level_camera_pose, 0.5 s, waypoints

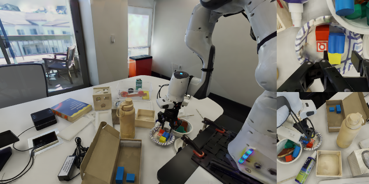R 179 546 597, -7 100 3, 83 7 -55, 46. Camera 631, 1 46 89, 100 -2 0
R545637399493600503583507445046

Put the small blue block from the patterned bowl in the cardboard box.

R543647401493600504583508445046
